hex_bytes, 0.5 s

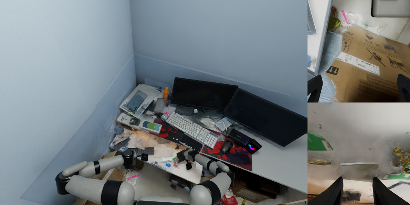R 259 1246 493, -19 90 39, -90 0 -44, 35. L -114 1058 371, -1 100 1, -4 1 -100, 89. Camera 1259, 2 76 65, 100 -3 0

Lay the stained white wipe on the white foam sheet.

7E78207FD7E2806801B42800800800800800800019
